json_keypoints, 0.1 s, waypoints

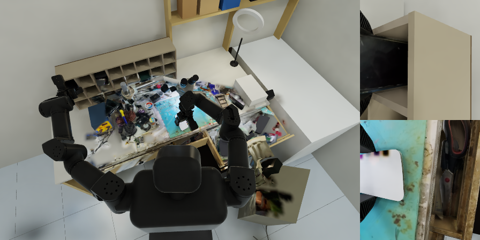R 533 -38 8, 17 9 -98, -45 90 0, 60. L 677 649 202, 75 28 -60, 34 -94 0, 80. Camera -126 -7 1145, 51 -1 -86, -4 -100 -1
{"right": {"points": [511.9, -49.1, 125.8, 550.7, -74.2, 8.0, 515.0, -2.5, 8.2]}, "left": {"points": [586.5, 615.7, 273.7, 694.2, 601.8, 202.3, 659.9, 695.8, 202.3]}}

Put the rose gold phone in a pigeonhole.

{"right": {"points": [511.1, -49.5, 151.0, 544.6, -65.0, 33.5, 520.5, -14.6, 33.2]}, "left": {"points": [587.8, 615.3, 275.0, 695.7, 598.9, 202.4, 659.6, 698.1, 203.2]}}
